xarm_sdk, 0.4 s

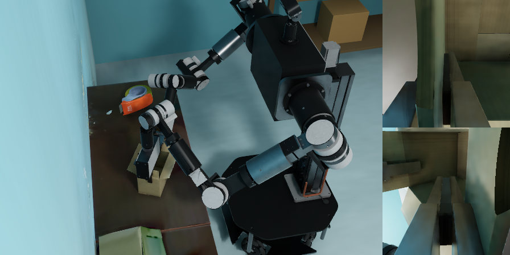R 599 138 110, 35 77 -53, -22 -48 -85, 0. L 646 258 97, 0 0 -100, -42 -91 0, 2. Base. Camera 732 1471 1516, -14 -71 -69, -98 19 0
right.set_servo_cartesian([598.8, 138.2, 110.3, -122.0, 0.1, -24.7])
right.set_gripper_position(0)
left.set_servo_cartesian([646.4, 257.7, 97.0, 180.0, -0.3, -25.0])
left.set_gripper_position(28)
base.move(0.0, 0.0, 0.0)

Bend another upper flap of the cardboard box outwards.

right.set_servo_cartesian([599.2, 137.8, 110.2, -122.0, 0.1, -24.7])
left.set_servo_cartesian([646.0, 257.7, 95.9, 180.0, 0.3, -25.0])
left.set_gripper_position(414)
base.move(-0.1, -0.1, 0.0)
